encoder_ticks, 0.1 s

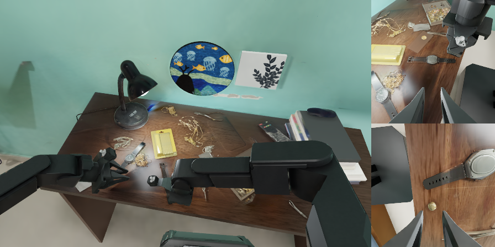R joints -69 9 108 -84 -69 2 66, 376 41 34, 1 3 -100, 100 -10 1, 25. L joints 38 -61 -59 93 52 -39 -15, 394 217 127, 29 -76 -58, -94 -35 -1, 21. Camera 35 25 811, 65 2 -76, 7 -100 3
1261,2152,3277,1095,1263,2069,2801,25,2477,1354,1372,3108,2636,1602,1882,21

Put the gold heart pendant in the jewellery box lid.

1271,2144,3286,1113,1271,2077,2795,25,2477,1354,1372,3108,2636,1602,1882,22
